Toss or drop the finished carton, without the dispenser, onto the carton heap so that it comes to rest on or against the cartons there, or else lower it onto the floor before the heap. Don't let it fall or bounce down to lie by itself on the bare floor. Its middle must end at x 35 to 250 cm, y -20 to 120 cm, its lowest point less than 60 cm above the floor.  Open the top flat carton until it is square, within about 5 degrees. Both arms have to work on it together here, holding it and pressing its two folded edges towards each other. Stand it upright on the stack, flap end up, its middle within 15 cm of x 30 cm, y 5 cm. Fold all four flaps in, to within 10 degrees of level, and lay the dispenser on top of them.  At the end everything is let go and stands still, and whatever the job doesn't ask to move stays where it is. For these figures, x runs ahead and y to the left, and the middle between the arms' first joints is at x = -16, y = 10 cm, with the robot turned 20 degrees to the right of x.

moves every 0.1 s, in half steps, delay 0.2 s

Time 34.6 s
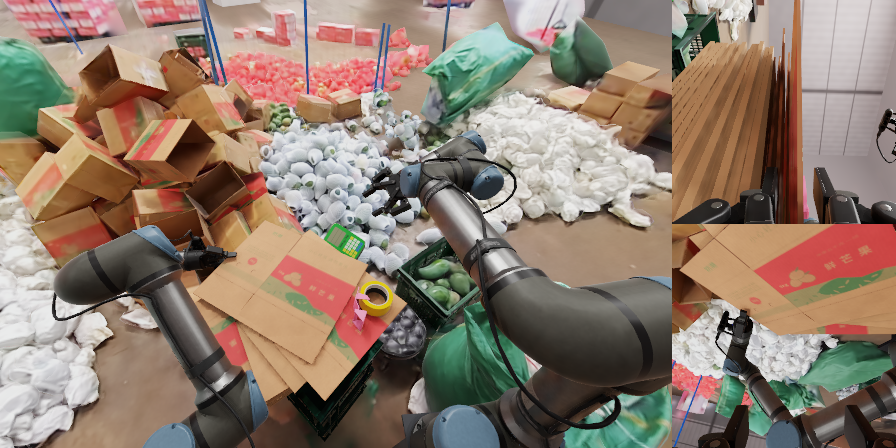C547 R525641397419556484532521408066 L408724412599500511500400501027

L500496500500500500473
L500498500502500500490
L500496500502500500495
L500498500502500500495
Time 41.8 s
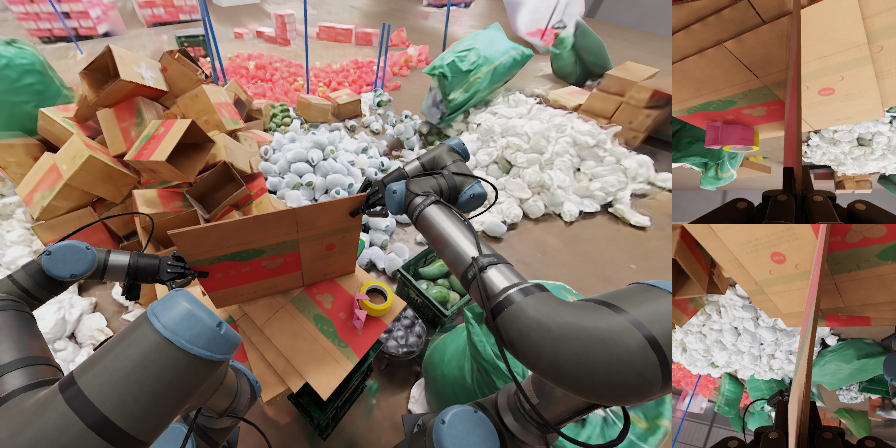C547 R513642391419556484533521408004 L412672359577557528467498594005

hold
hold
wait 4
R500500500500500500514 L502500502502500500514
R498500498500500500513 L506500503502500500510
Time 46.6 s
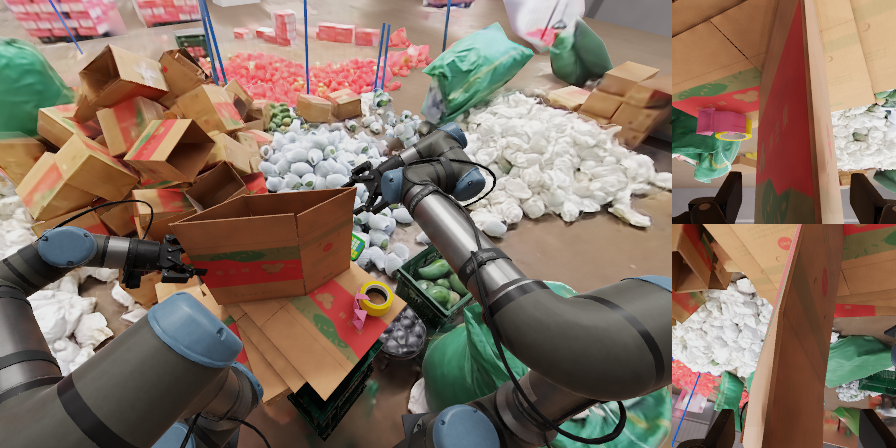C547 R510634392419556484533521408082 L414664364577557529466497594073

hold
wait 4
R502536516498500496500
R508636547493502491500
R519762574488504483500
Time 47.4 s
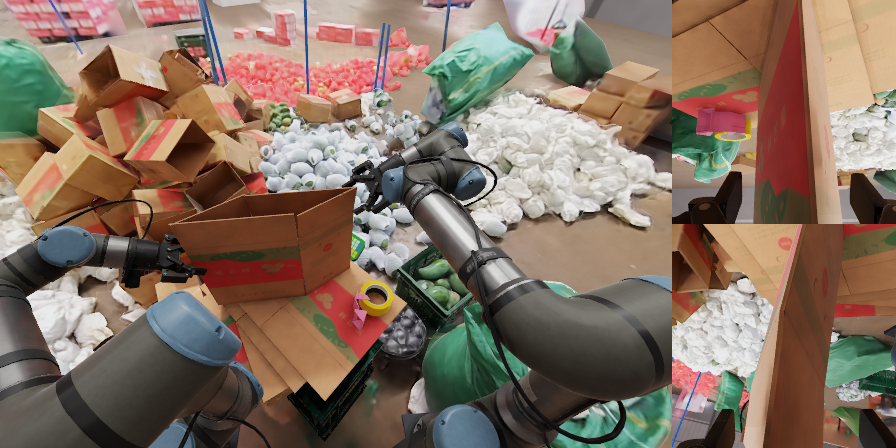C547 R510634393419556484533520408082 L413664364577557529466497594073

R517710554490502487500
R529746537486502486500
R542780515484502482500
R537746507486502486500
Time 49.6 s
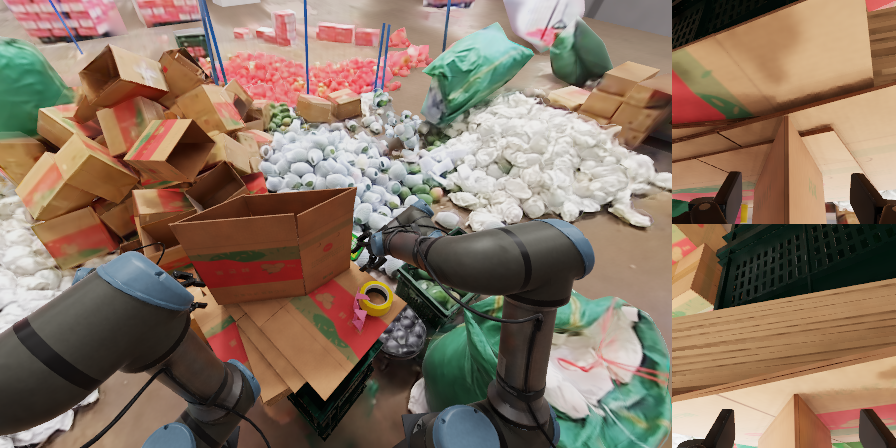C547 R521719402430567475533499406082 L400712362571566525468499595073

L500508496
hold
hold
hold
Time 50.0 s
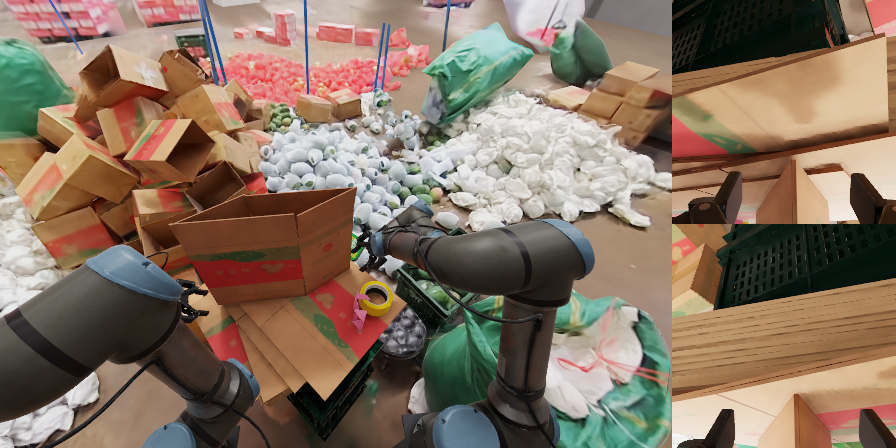C547 R521719402430567475533499406082 L399719361571567525467499595073

R496502499500500500474 L506502501498500502478
R492504497500502500474 L513504504498500502478
R488506498500502500460 L519504508498502502460
R487508496500500500464 L517504508500502500473
R492504497500500500461 L511502507500500500466
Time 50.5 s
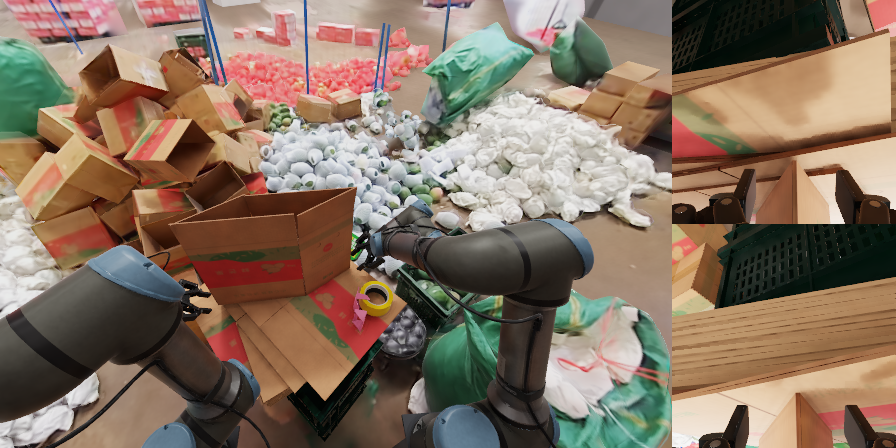C547 R520719402430567476532500405056 L400719361570567524468500595051

R498506496500500500472 L504502503500498500482
R502504498500500500487 L502500500500500500488
hold
hold
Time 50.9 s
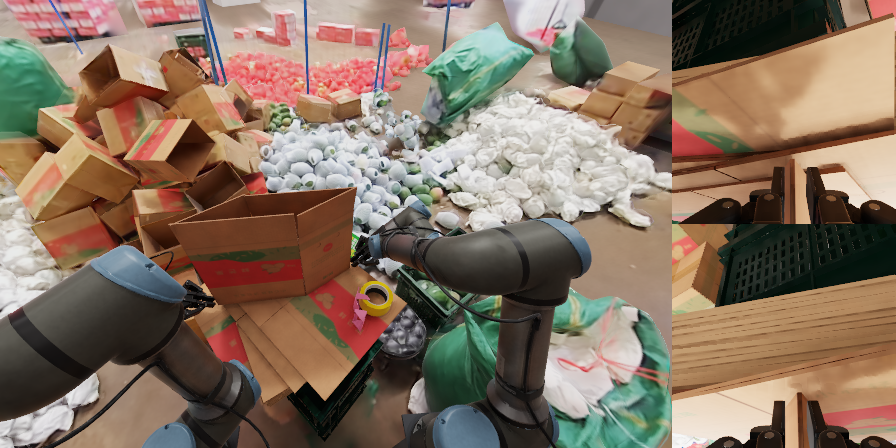C547 R518719402430567476532500405017 L402719362570567524468500595017

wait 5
R494502497 L506500503
R487500496 L513500504
R483500494500500498492 L517498506500500500492
R483498494500500500492 L517498504500500500492
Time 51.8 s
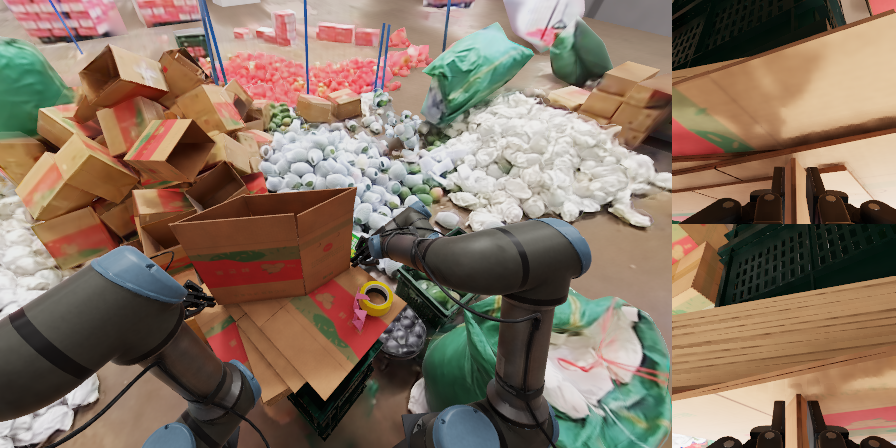C547 R518719402430567476532500405017 L402719362570568524468500595017

R483494494500500500493 L517496504500500500493
R481488494 L519494506
R475486493 L525492507
R470486490 L529492508
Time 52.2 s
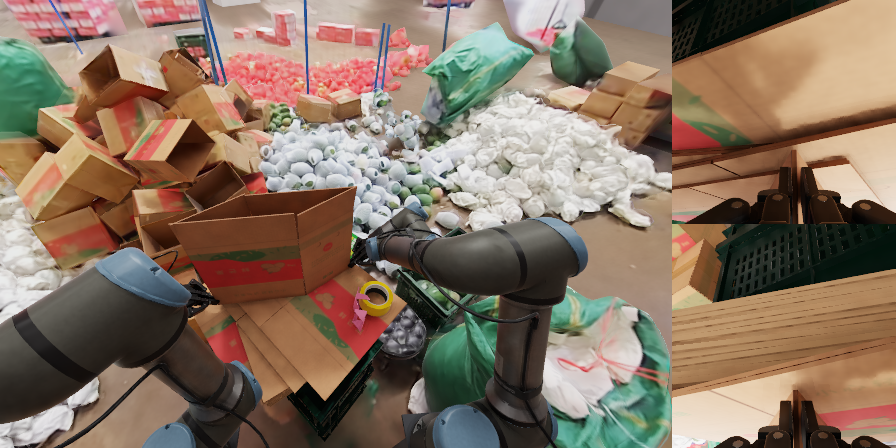C547 R515719401430567476532500405010 L405719363570568524468499595010

R464486488 L533492508
R475490491 L525494507
R475490493500500500504 L525494507500500498504
R475490491 L527494507
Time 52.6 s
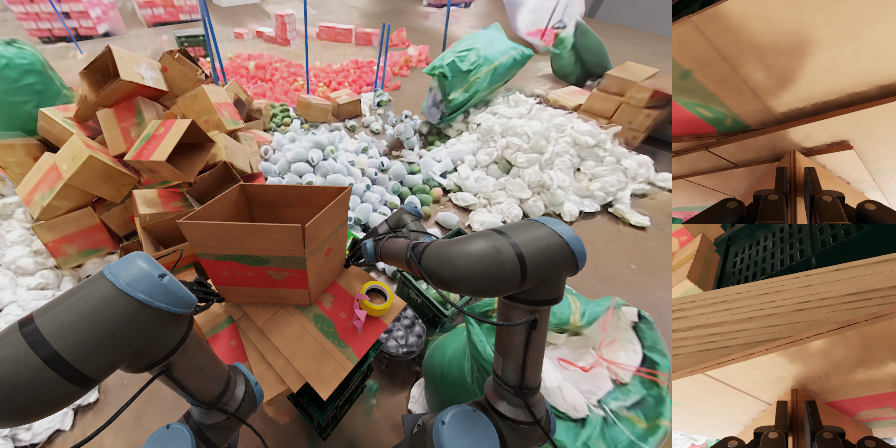C547 R511718399430567476532500405014 L410717365570568524468499595014

R467486490 L533494508
R468488490 L531494508
R468490490 L530494510
R472492489 L527494509
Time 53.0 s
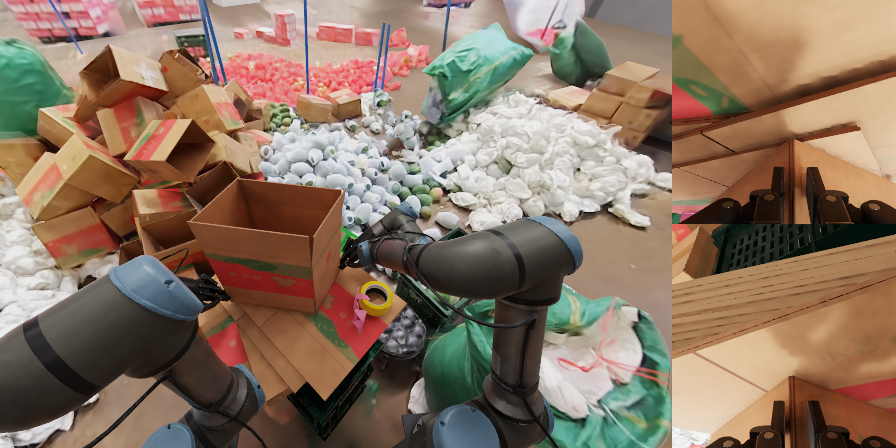C547 R506717397430568476532499405018 L414716366570567524468499595017

R483492494 L517496506
R494490499 L506496501
R506486503 L491490495
R517480506 L481484492
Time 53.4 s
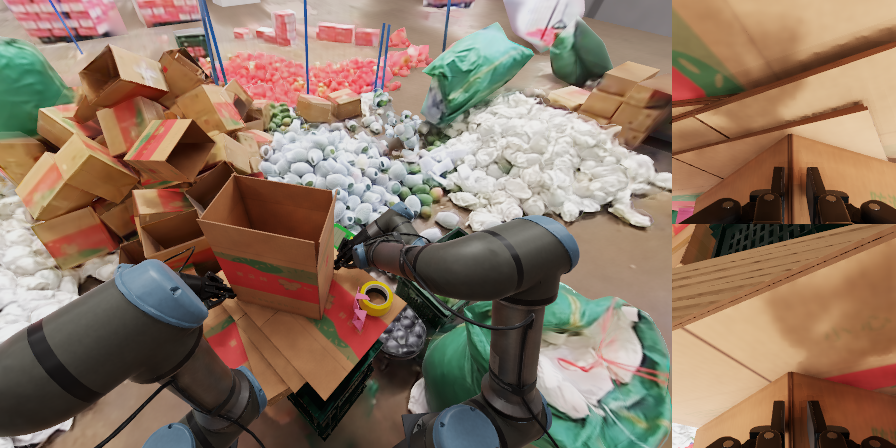C547 R502715396430567476532499405018 L419715368570567524468500595017

R524476511 L473480491
R517480510 L481486494
R517480504500500502483 L485486496500500500482
R520478500500500502483 L488486498500500500482
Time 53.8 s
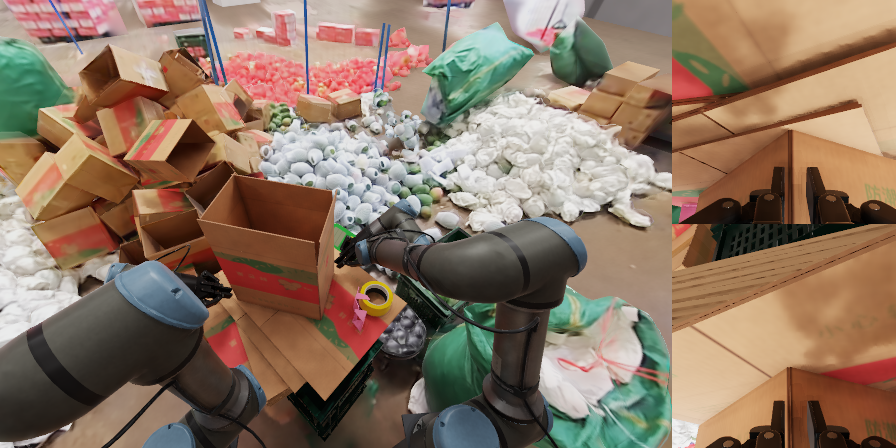C547 R505713397430568476532499405018 L416712367570567524468500595017

R526474499502500502483 L484480500500498500483
R526476499 L486480500
R526476499 L486480500
R526478497 L486482500
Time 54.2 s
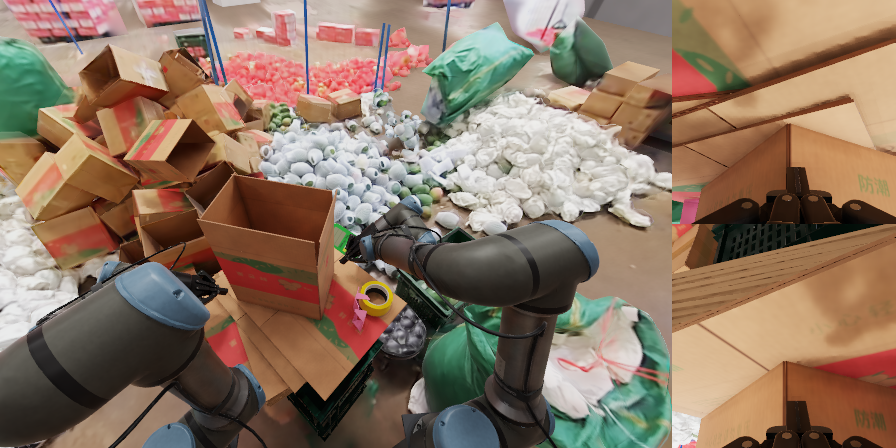C547 R509710397430567476532500405001 L413709366570567524468500595000

R520482498 L488486500
R510488501 L492492499
R502494502 L496498499
R500496502
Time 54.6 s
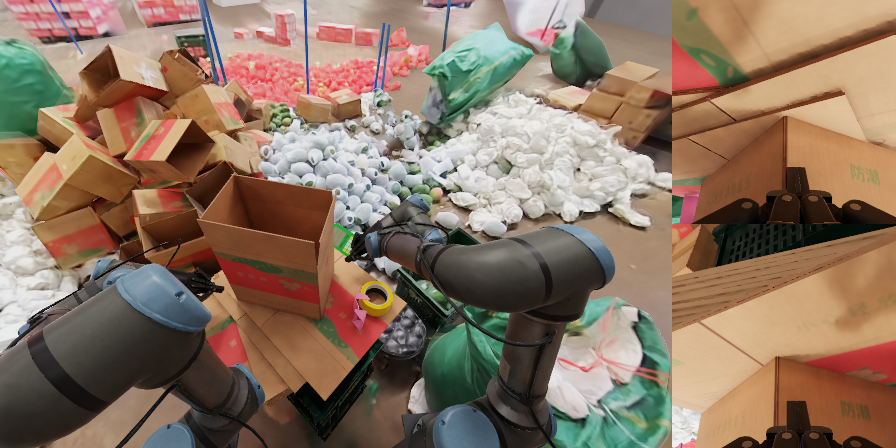C547 R513707396430567476532500405001 L411706366570567524468500595000

R498496500
R498496502
R498496502
hold
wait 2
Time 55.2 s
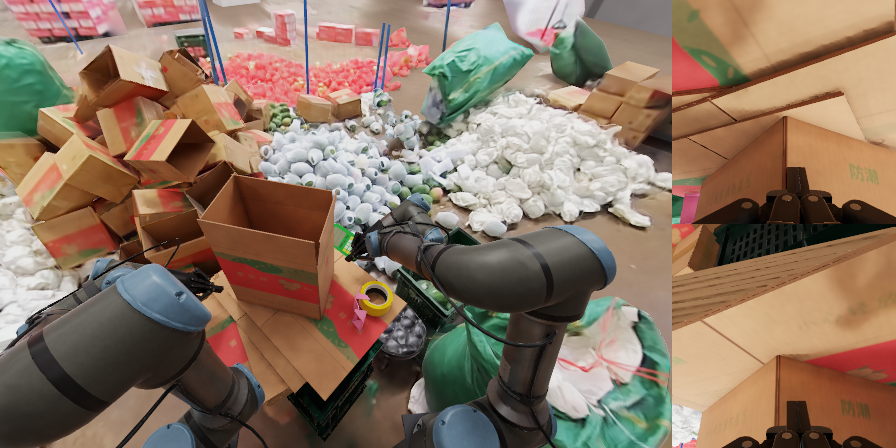C547 R513706397430567476532500405001 L411706366570567524468500595000

L499496504500502500500
L494482513498504502500
L487462526499508504500
L481442539499512506500
L478424549499516506500
L481406557497518508500
L487390560497520508500
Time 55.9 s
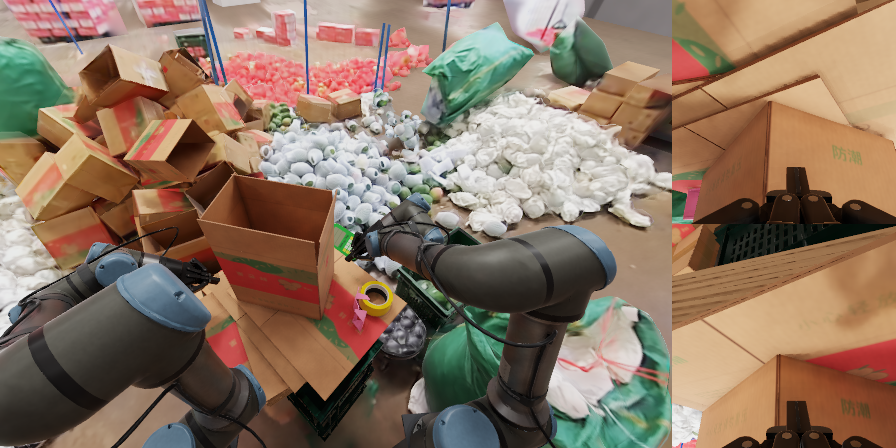C547 R513706397430567476532500405001 L408698371569569520473499596000

L496376561497522510500
L503368560499522510500
L515364555499524510500
L524364547499522510500
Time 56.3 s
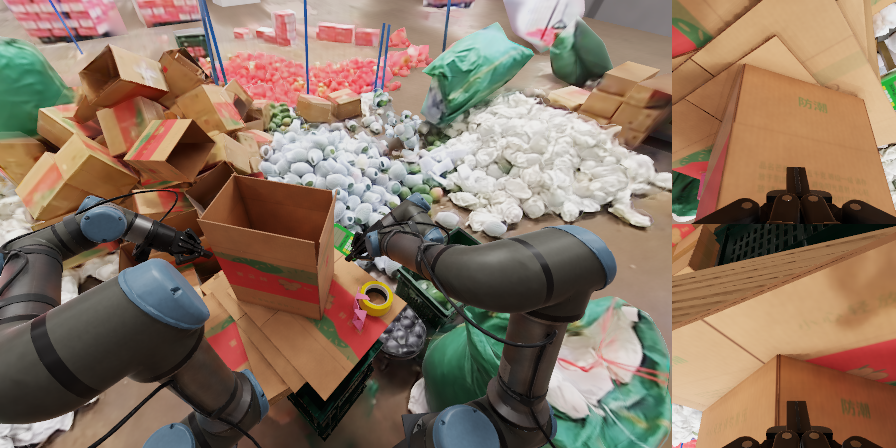C547 R513706397430567476532500405001 L406674384566574509488499599000

L533366538497522510500
L538372528499520510500
L540384517499520510500
L539400509501518508500
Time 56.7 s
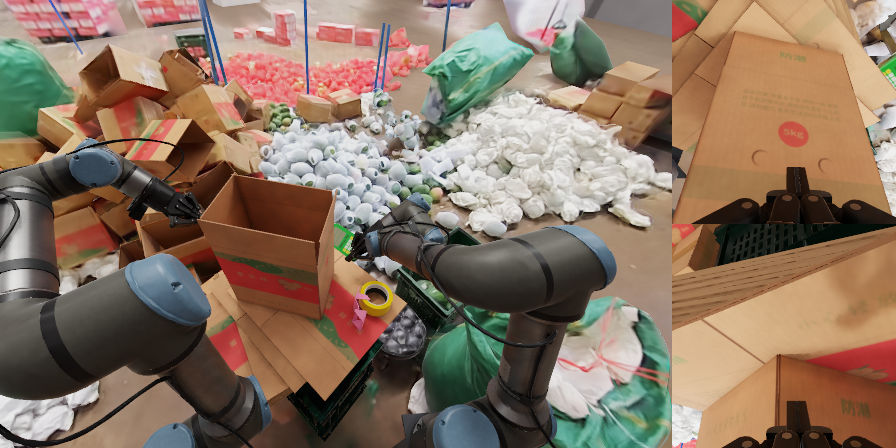C547 R513706397430567476532500405001 L410652390562578501500499600000

L537418505499514508500
L529440502499510504500
L518464500499506504500
L508488499
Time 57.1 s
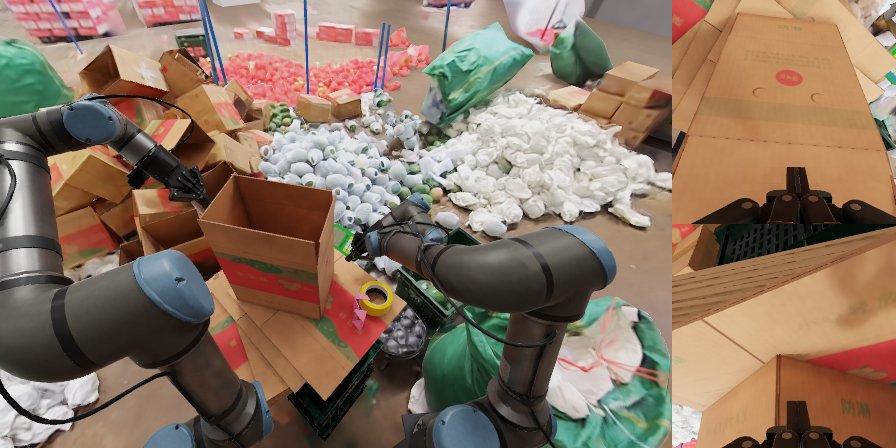C547 R513706397430567476532500405001 L417634392558581495510499599000

hold
hold
hold
hold
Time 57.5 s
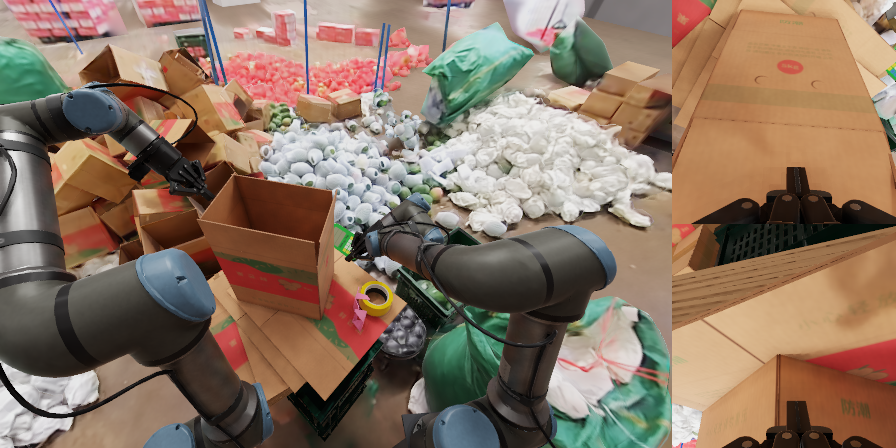C547 R513706397430567476532500405001 L418631392557582493512500599000

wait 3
R498490498500502498500
R489462493499504492500
R478422487498508486500
R467382476498514482500
R463350464500520480500
R464326450501524478500
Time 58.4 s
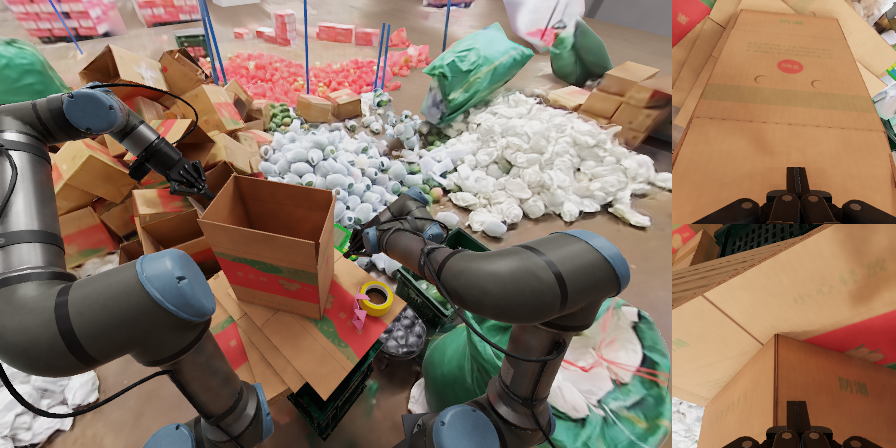C547 R511697395433571478529498404001 L418631392557582493512500599000

R470314437503528479500
R481312428504532483500
R492322420505534489500
R504338419505534493500
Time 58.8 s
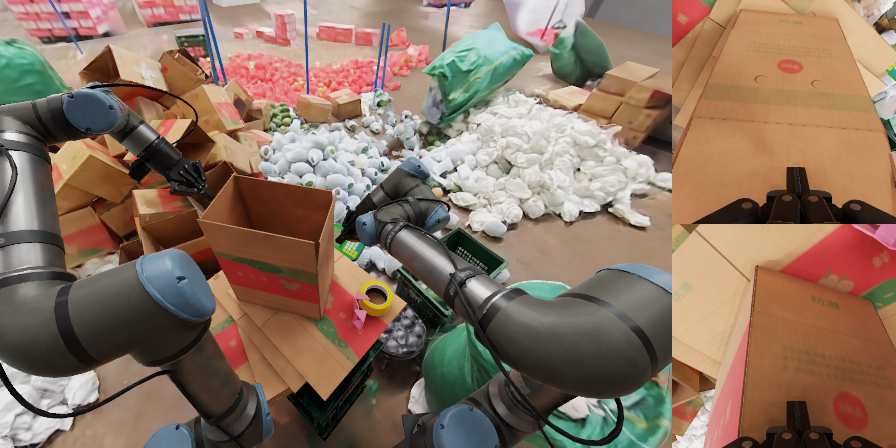C547 R504661384441580491510496401001 L418631392557582493512500599000

R511364424506530497500
R513396440504524500500
R509436463502514500500
R506472483500506500500
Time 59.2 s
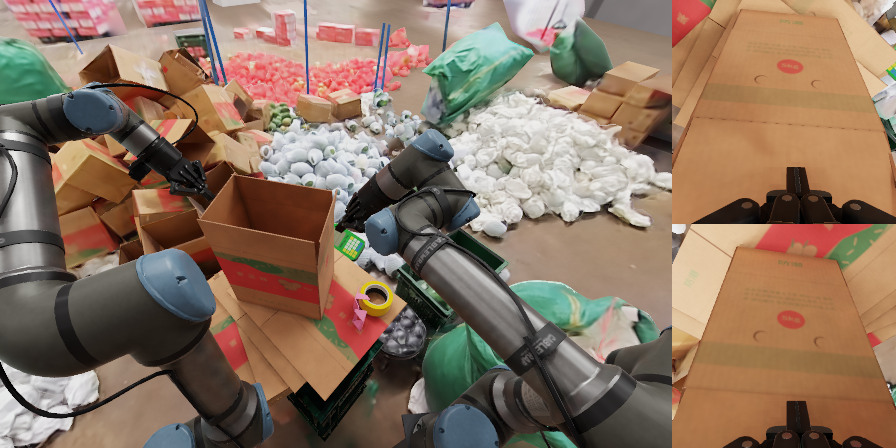C547 R505637371443582504493499400001 L418631392557582493512500599000

R501494496
hold
hold
hold
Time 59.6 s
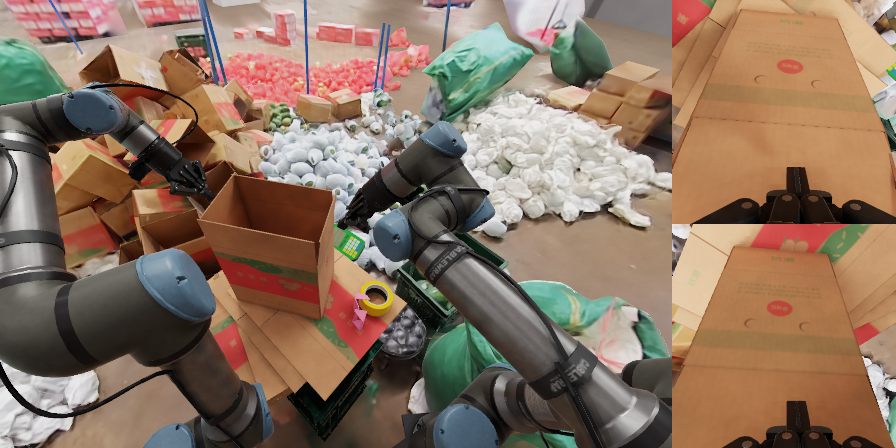C547 R506631368443582507488500401001 L418631392557582493512500599000

R488502503 L506500497
R476502505 L513502494
R467502506 L517502490
R474502505 L513500490502500498500
R474500505 L517498492
R475500507 L523498493
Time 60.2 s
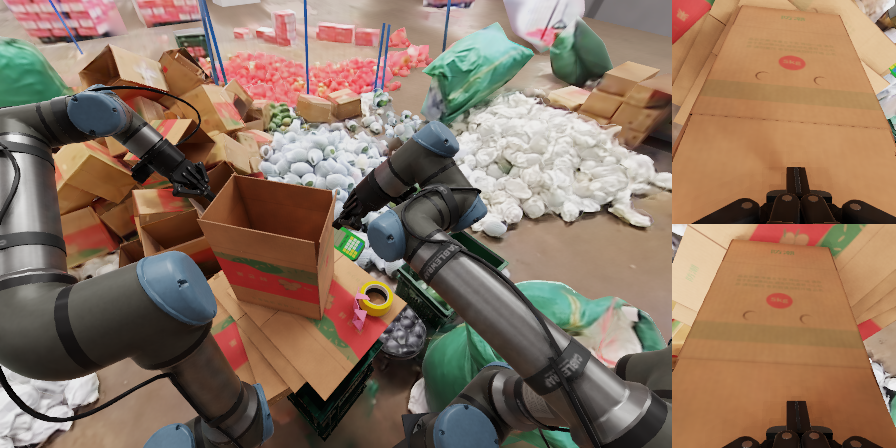C547 R502631368443582506488500401001 L420632391557582493512500599000

R467498508 L529498492
R469500508 L531500492
R467498508 L531500492
R467498508 L531500492
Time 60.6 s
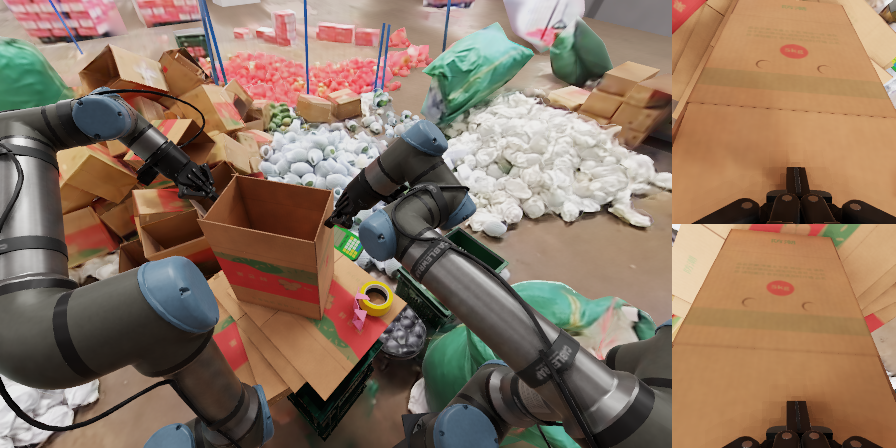C547 R497631369443582506488500401001 L425632390558581493512500599000

R478498505 L520498496
R480504504 L518502496
R479510507 L519506494
R469514508 L527510493
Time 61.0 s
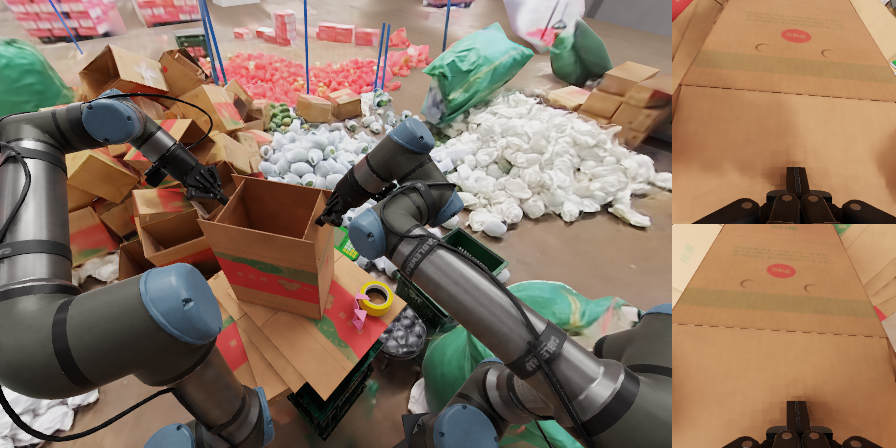C547 R492631370443582506488500401001 L429632389558581493512500599000

R469514508 L527510493
R470512506 L526508495
R474516505 L521512493
R476520505 L519516494
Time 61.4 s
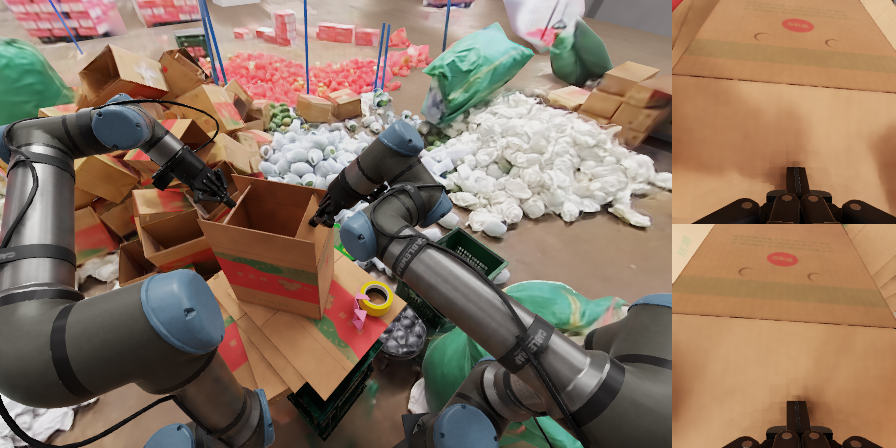C547 R487633372443582506488500401001 L434635388558581493512500599000

R479526507 L519520494
R479528507 L522518495
R478526505 L520516496
R482530504 L515518494
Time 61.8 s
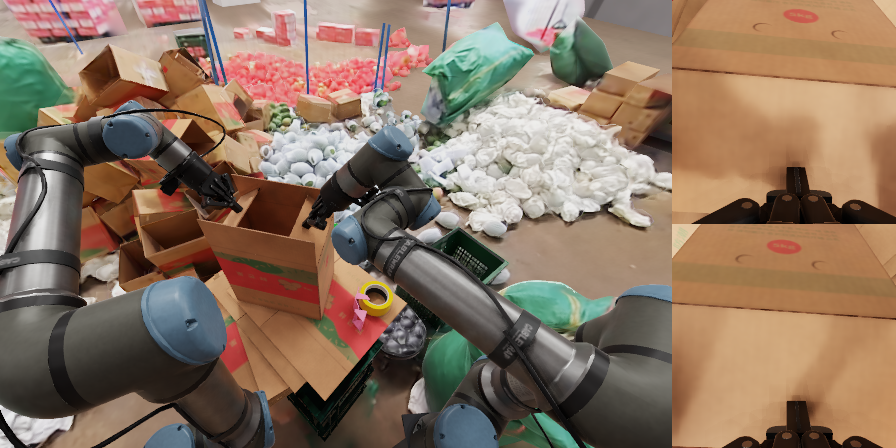C547 R483636373443582507488500401001 L437638387558581493512500599000

R486532504 L511522495
R488536503 L510526497
R488534501 L510524497
R488534501 L510522497
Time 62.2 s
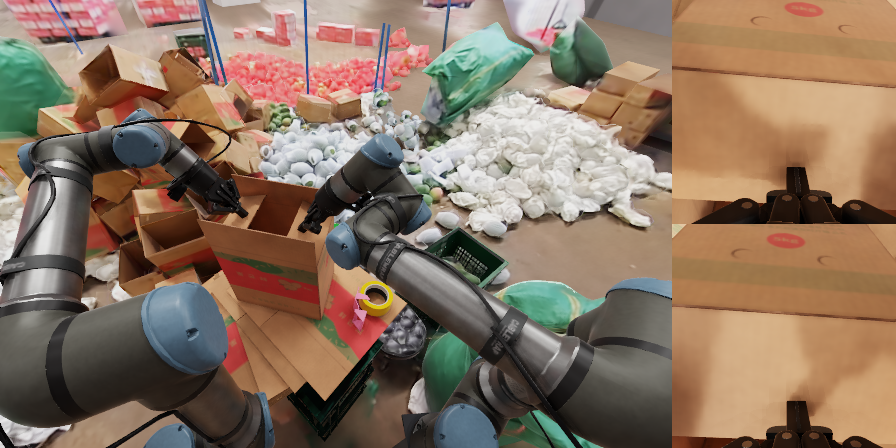C547 R480641373443582507488500401001 L440642387558581493512500599000

R494510501 L508500497
R498488500 L504480500
R500470500 L500464500
R500466502 L500464500
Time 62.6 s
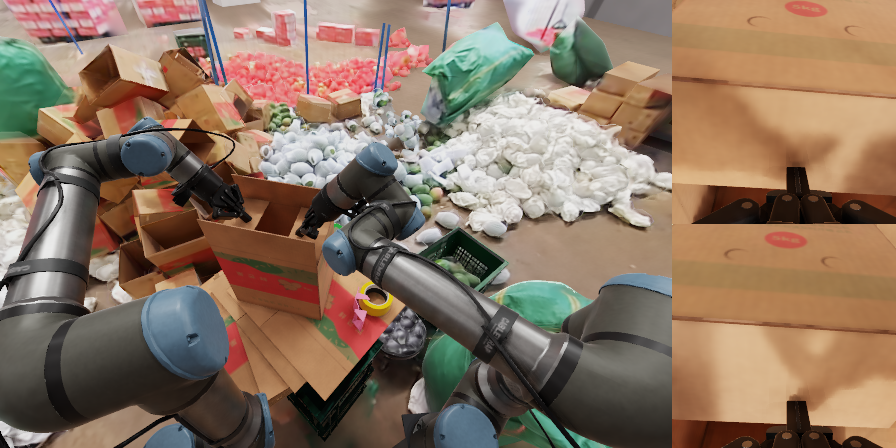C547 R478644373443582506488500401001 L441644386558581493512500599000

R500466502 L500466500
R500466500 L500466500
R500466500 L500466500
R500468500 L500466500
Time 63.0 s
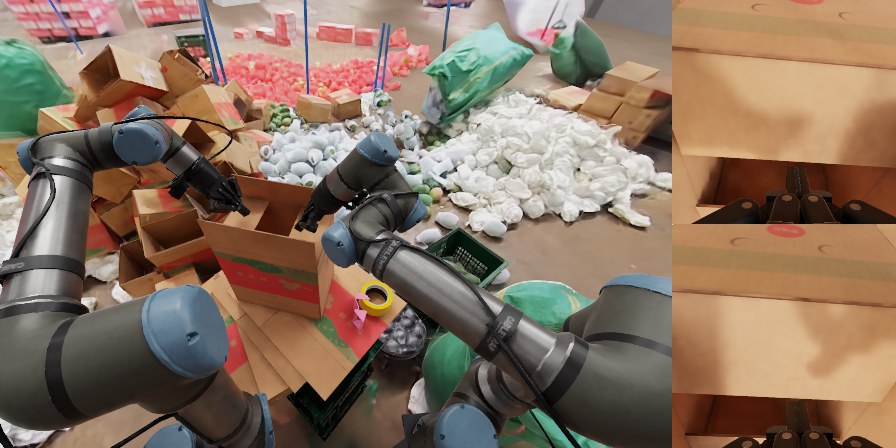C547 R478638374443582506488500401001 L441638386558581493512500599000

R501474510 L499472490500498502500
R502480520500498500500 L498476480500496502500
R503482528500496500500 L497478472500494500500
R501484528498494500500 L497478472500494500500
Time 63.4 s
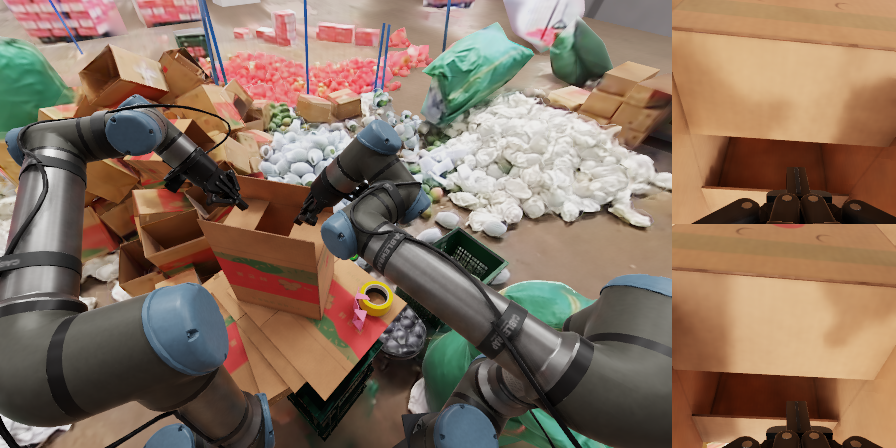C547 R478633374443582506489500401001 L441634386557582494512500599000

R501484528498494500500 L497478472500494500500
R501484528500494500500 L497478472500494500500
R501484528500494500500 L497478472500494500500
R501488522 L499482478
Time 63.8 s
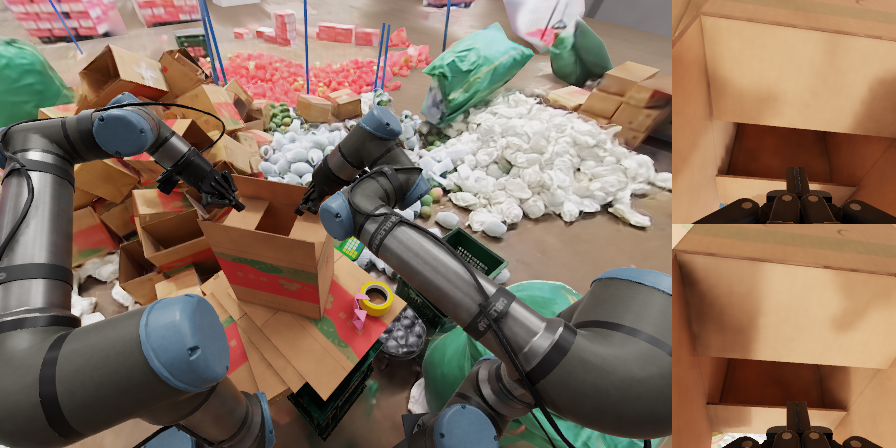C547 R479629380443582504492499400001 L441630380558582496508500600000

R501488522500496500500 L497482478502494500500
R503486522500496500500 L497480476
R503484528500494500500 L497478472500494500500
R501484528500494498500 L499478472500494502500
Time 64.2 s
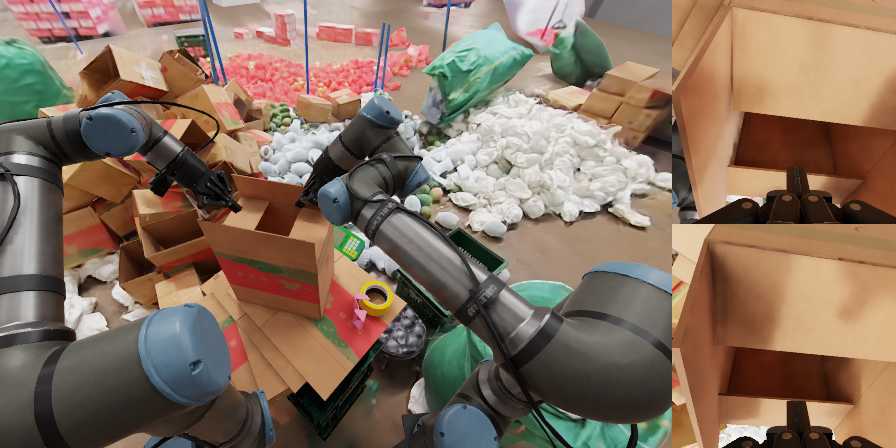C547 R479627383442582503495500400001 L441627377558582497505500600000

R501484528500494498500 L497478472500494502500
R501484528500494500500 L497478472500494500500
R503484528 L497478472500494500500
R501488522500496500500 L497480478
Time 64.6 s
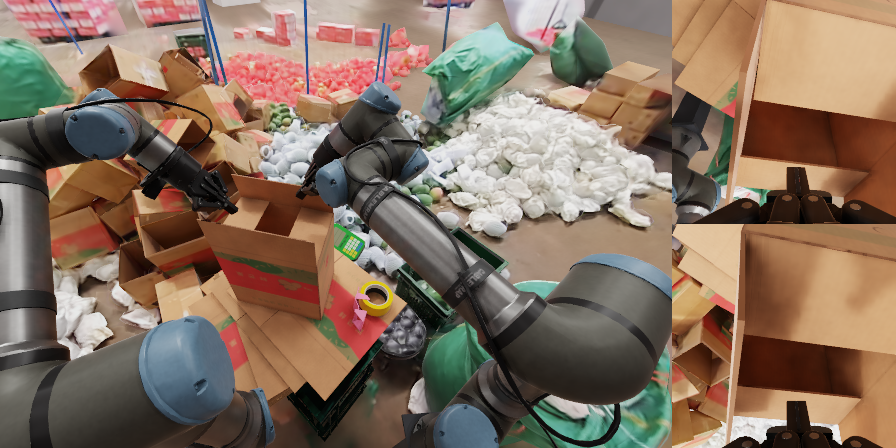C547 R479623389443582500499500400001 L440623371558582499501500600000

R503492522500494498500 L497488476502492502500
R505496526500490500500 L493494473500490500500
R508496531498488500500 L492494467500488500500
R508496533498488500500 L492494469500490500500
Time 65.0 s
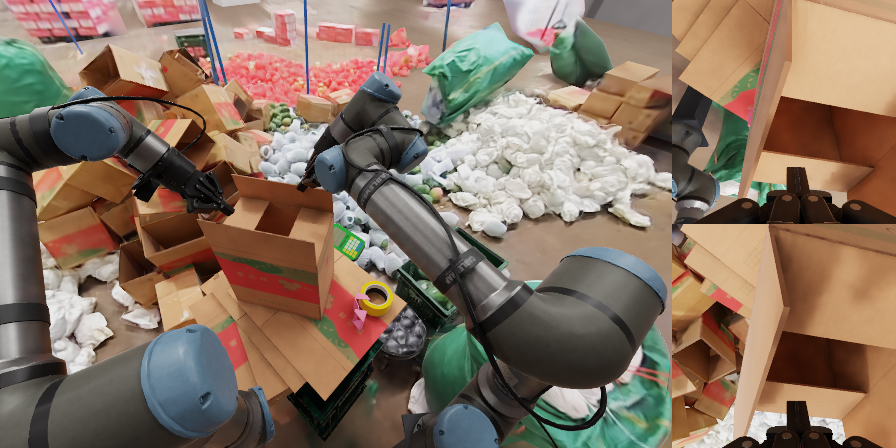C547 R480621393443582498503500400001 L440621367557582503496500600000

R508496533500488500500 L492496469500488500500
R508496531500490500500 L492496467500488500500
R508496531500490500500 L492496467500488500500
R505496524500492500500 L495496474502492500500
